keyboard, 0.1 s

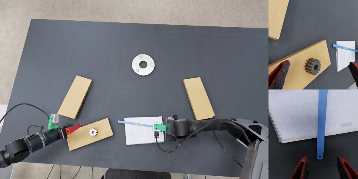R 166 815 -12, -5 100 1, 13 0 99, 39. L -298 754 -2, 63 67 39, 73 -68 0, 80. Camera 872, -1 97 24, 100 1 0

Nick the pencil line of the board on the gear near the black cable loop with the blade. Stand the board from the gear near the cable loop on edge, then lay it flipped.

L> a5 f1 w1 q3 l3
